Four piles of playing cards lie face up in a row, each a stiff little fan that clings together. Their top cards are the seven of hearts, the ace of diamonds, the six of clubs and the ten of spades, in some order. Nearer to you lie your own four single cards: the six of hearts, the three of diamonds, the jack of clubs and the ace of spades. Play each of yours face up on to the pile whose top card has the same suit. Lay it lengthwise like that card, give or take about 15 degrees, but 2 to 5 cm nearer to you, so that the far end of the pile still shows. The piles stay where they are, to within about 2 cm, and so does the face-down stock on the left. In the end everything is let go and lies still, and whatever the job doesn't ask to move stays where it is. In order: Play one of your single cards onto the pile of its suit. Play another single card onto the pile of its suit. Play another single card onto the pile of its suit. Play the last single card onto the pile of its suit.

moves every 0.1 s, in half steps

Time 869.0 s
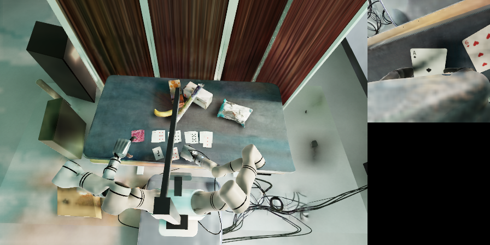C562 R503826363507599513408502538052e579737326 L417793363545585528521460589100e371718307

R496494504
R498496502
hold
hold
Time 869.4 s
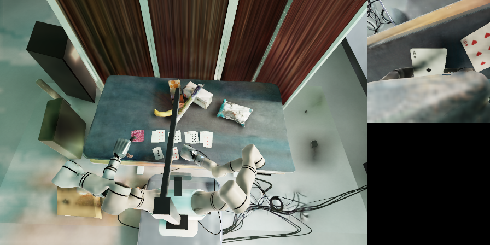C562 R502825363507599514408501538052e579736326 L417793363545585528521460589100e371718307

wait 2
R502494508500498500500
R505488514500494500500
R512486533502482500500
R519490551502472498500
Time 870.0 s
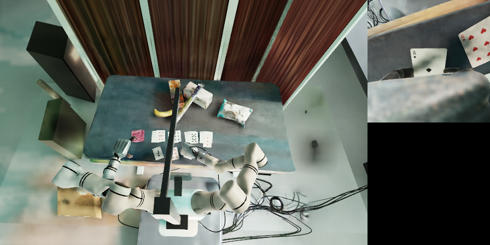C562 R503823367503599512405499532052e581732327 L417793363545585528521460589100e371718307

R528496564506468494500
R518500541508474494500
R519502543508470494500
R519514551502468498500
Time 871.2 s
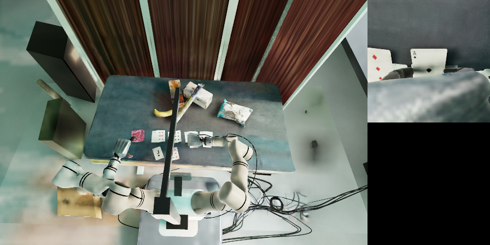C562 R510828386500599516400501497053e565734334 L417793363545585528521460589100e371718307

R500504498500500500505
R502504498
hold
hold
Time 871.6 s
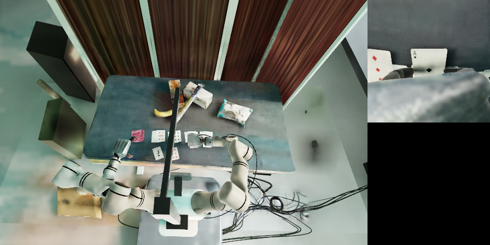C562 R510829386500599516400501497053e565734334 L417793363545585528521460589100e371718307

R500492500500500498520
R500484500500500498520
R500468504500500500512
R500460504500500500505
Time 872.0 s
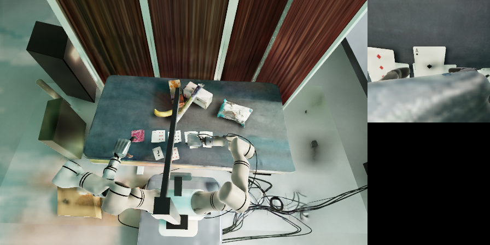C562 R510825385501599515400501497068e567730335 L417793363545585528521460589100e371718307

R500472506
R500488506
hold
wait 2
R488496499
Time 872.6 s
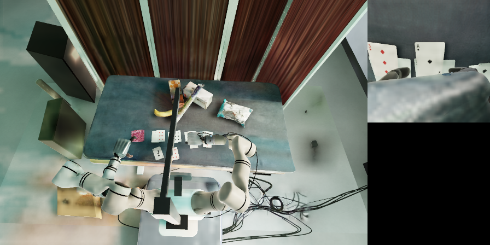C562 R510823386501599516400502497069e567726336 L417793363545585528521460589100e371718307

R478492493500498500500
R453490487500494502500
R437490484502492502500
R443492483500494500500
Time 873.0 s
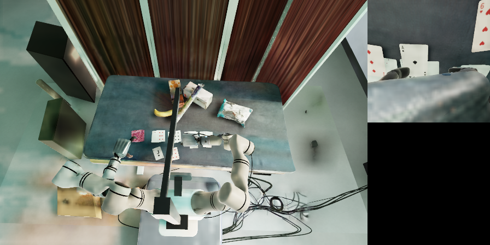C562 R501821383500599516400501493069e564725338 L417793363545585528521460589100e371718307

R443494481498494500500
R439494484500494500500
R429494478500492502500
R431498478500492500500
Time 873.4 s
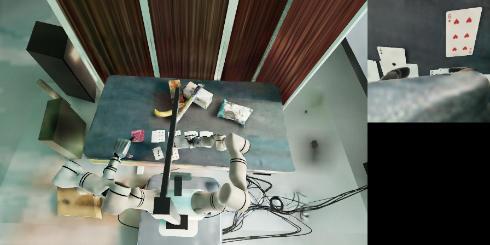C562 R489820379499599516401501488069e559723339 L417793363545585528521460589100e371718307

R429498478500492500500
R428496476500490500500
R430498476500490500500
R431498478500492500500
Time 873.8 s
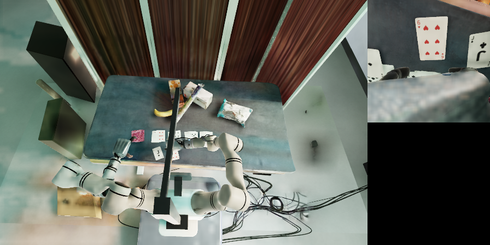C562 R476819375498599516402501482069e552724340 L417793363545585528521460589100e371718307

R431498480500492500500
R429498480500492500500
R435500480500492500500
R443500479500494500500
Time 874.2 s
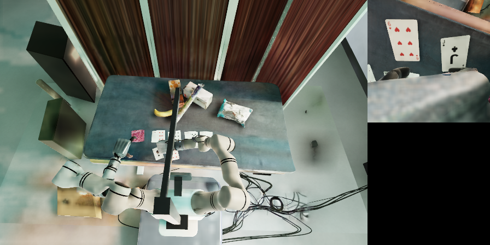C562 R461819371498599516403501476069e542725340 L417793363545585528521460589100e371718307

R457500487500496500500
R465502490500496500500
R471504492
R473504490500496500500
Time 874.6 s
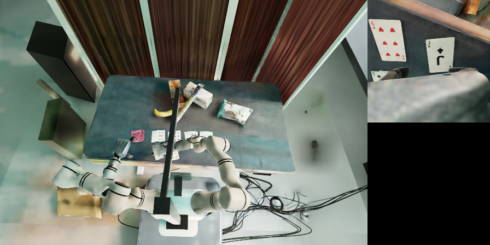C562 R454820369497599516403501474069e537726339 L417793363545585528521460589100e371718307

R480502493
R484502495
R486504493498498500500
R484502495
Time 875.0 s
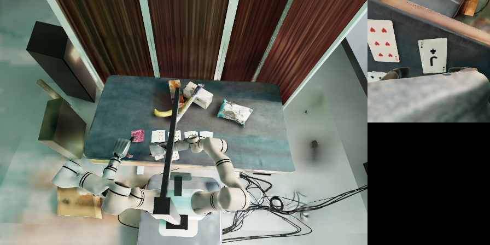C562 R451820368497599515404501473069e534727339 L417793363545585528521460589100e371718307

R484502495502496500500
R488502493
R494502496
hold
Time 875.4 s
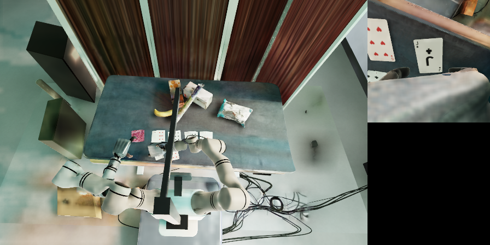C562 R449820367497599516404501472069e532728338 L417793363545585528521460589100e371718307

hold
hold
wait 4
R500508498502500502495
R500518498504500502495
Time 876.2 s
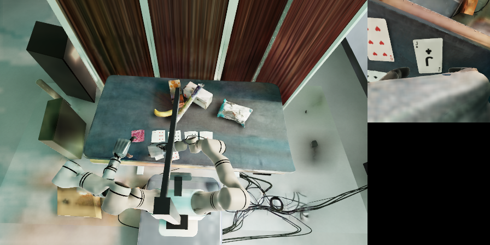C562 R449821367496598517404502471069e532728338 L417793363545585528521460589100e371718307

R502532496506500504500
R500538500508500504500
R500534496
R500524496502500502500
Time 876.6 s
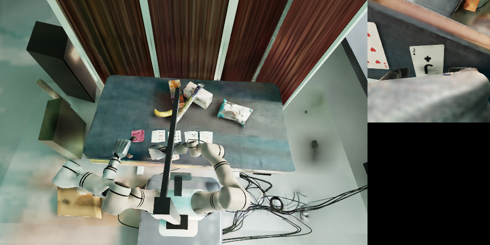C562 R449828367495597522404501471069e532736335 L417793363545585528521460589100e371718307

R502514500502500502495
R502512500500500500495
R502508502500500500495
R502508500
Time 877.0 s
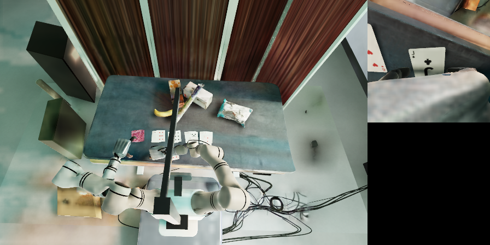C562 R449830367494597522404501471064e531739334 L417793363545585528521460589100e371718307

R502506498
R502506500
R502506500500502500495
R502506500500502498495
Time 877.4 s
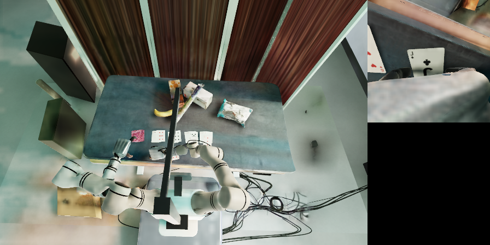C562 R449830367493597522404500471059e531740333 L417793363545585528521460589100e371718307

R504506500498502498495
R504506500500500498495
R504504500502500498495
R504504502500500498495
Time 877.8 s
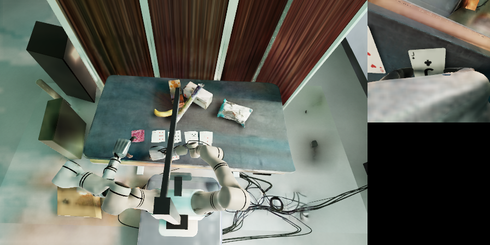C562 R449830366494597522404500471053e531740333 L417793363545585528521460589100e371718307

R504504502498502498495
R504504502502500498495
R504504500502500500495
R504496500500500500508
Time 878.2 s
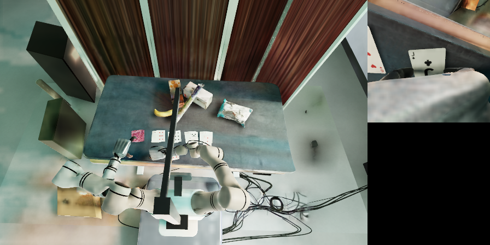C562 R449830367494597522404500471052e531740333 L417793363545585528521460589100e371718307

R504490500
R500476502
R496462504
R494470506
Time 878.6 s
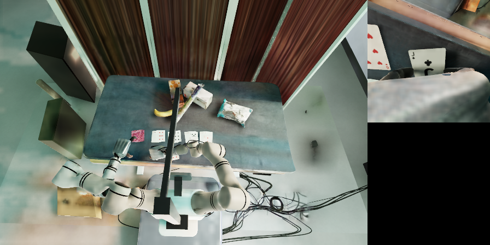C562 R450827366495597522404501471052e533735336 L417793363545585528521460589100e371718307

R496486506
R496494500
R496494500
R496494500
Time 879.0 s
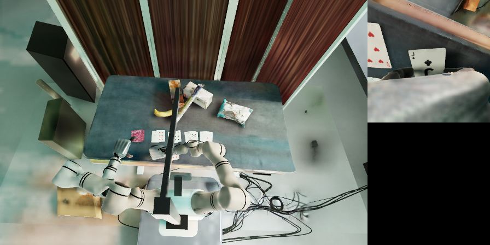C562 R450826366495597522404501471052e533734336 L417793363545585528521460589100e371718307

R496494502
R496494502
R498496500
hold
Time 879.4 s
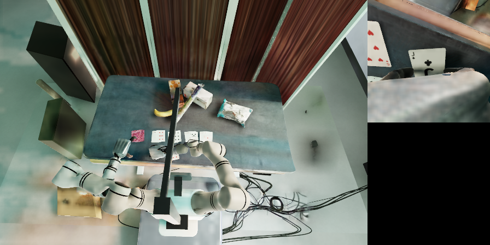C562 R449825367494597522404501471052e534734336 L417793363545585528521460589100e371718307

hold
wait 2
R506494506500502500500
R513490509
R536488528500510498500
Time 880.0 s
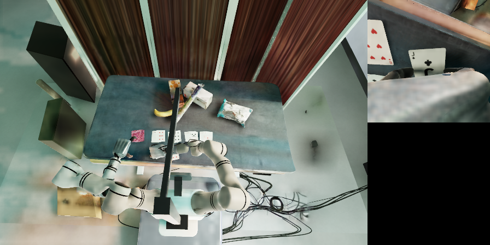C562 R451824368494597522404500473052e535733337 L417793363545585528521460589100e371718307

R553490541500514498500
R540496532500510500500
R540500530500510500500
R550502533500512500500
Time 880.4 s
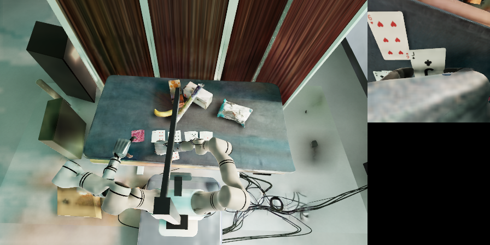C562 R460823374496597522402500480052e541731339 L417793363545585528521460589100e371718307

R555502541500512498500
R554506539500512498500
R557508541500512500500
R555508541500512500500
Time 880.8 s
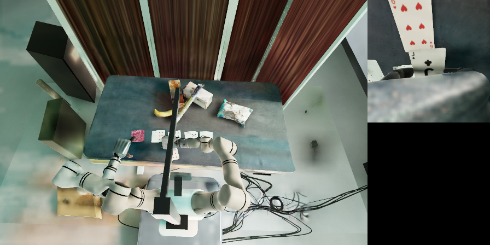C562 R469823382498597522401500488052e546731339 L417793363545585528521460589100e371718307

R550514537502512500500
R546518531500510500500
R542522526500510498500
R525518515
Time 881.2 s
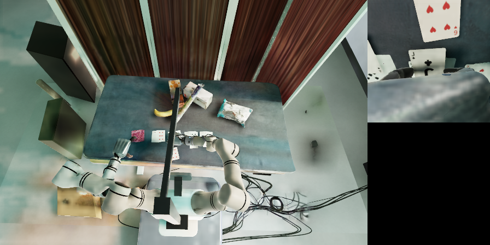C562 R479826389500597523400501496052e549734337 L417793363545585528521460589100e371718307

R514522505
R508516502
R502510496
R500504496498500500514
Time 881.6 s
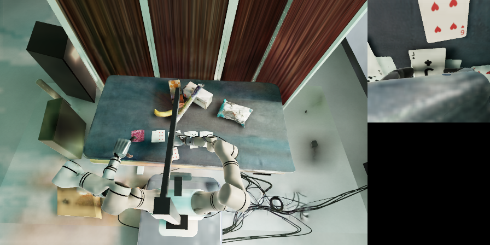C562 R480828390500597523400500497052e549737336 L417793363545585528521460589100e371718307

R502504498498502500514
R502504500500500500506
hold
hold
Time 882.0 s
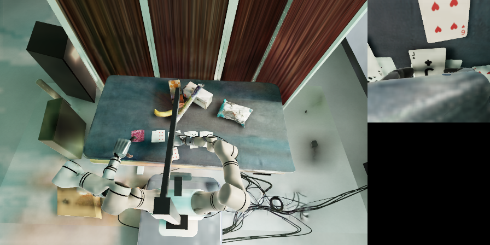C562 R480829390500597523400500497053e549737336 L417793363545585528521460589100e371718307

hold
R500494498500500500520
R500486498500500500520
R500468504500502500512
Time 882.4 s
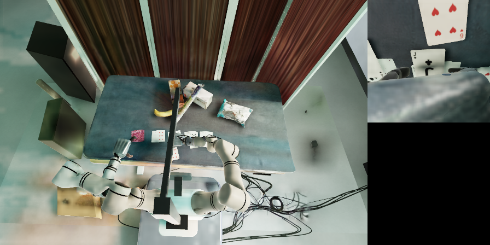C562 R480827389500598522400501497068e550735337 L417793363545585528521460589100e371718307

R500456508502502500505
R500470508
R500490508
hold
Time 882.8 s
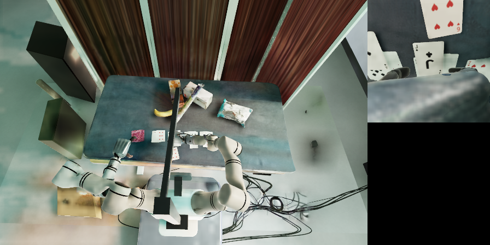C562 R480823389500597523400501497069e552730339 L417793363545585528521460589100e371718307

hold
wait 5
R500494494498498500500
R497488486
R496486462498494498500
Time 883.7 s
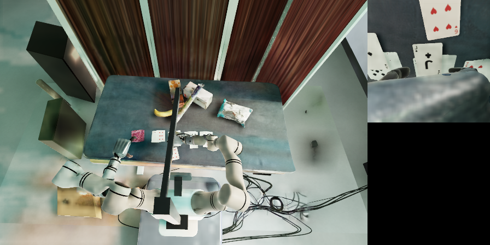C562 R480822388500597522400501496069e552729339 L417793363545585528521460589100e371718307

R493486444496492498500
R492488440494492500500
R493492448494494500500
R495496456496494500500
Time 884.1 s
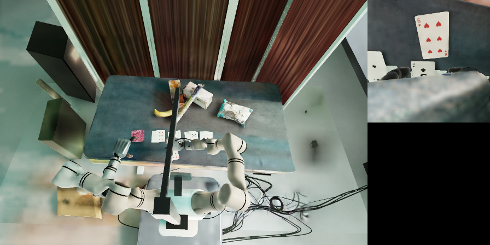C562 R478820376499598519400501490069e556725340 L417793363545585528521460589100e371718307

R498496466
R500500474498498500500
R499502478496498498500
R499502482
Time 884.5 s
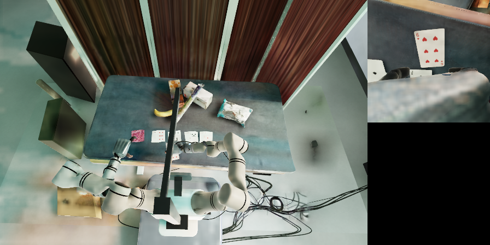C562 R477820370499599517401501487069e558724339 L417793363545585528521460589100e371718307

R499502484498498500500
R499502486
R499502486500496500500
R499502484
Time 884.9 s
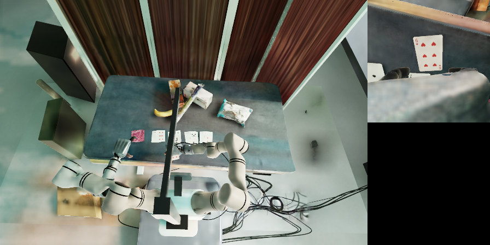C562 R476820367499599516401501486069e558724339 L417793363545585528521460589100e371718307

R499502486
R502502492
hold
hold
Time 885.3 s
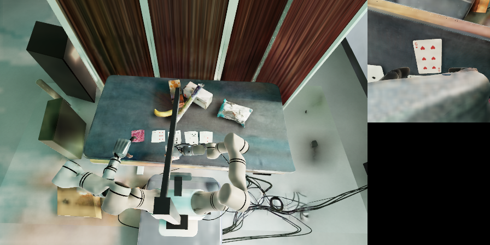C562 R476820366499599516401501485069e559725339 L417793363545585528521460589100e371718307

hold
R502506498502500502495
R502510496506500502495
R500528492514500503500
R501542490518500505500
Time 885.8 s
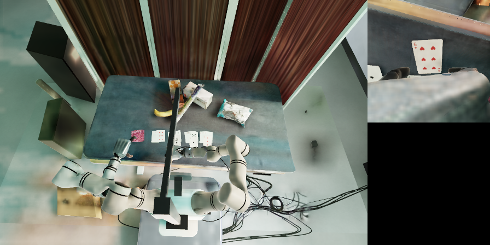C562 R476824365497597525401501484069e561730337 L417793363545585528521460589100e371718307

R503532488508502502500
R500518494504502502500
R498516500
R502518498502500500495
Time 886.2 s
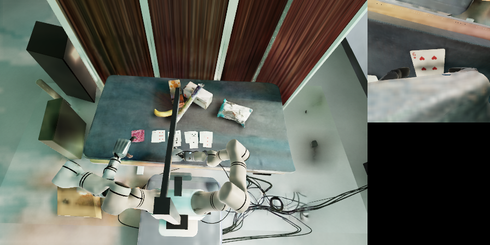C562 R477829364497596529401501485069e562737334 L417793363545585528521460589100e371718307

R500512498502498500495
R498508498500500500495
R500506498
R500506498
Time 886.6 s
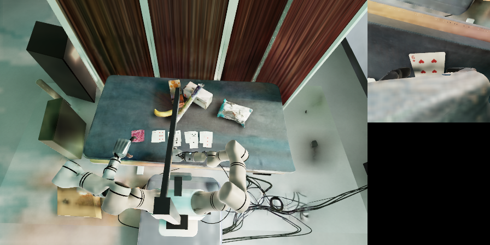C562 R477830364497596529401501485063e561738334 L417793363545585528521460589100e371718307

R500504500
R502504500500500500495
R502506500500500500495
R502506500500500500495
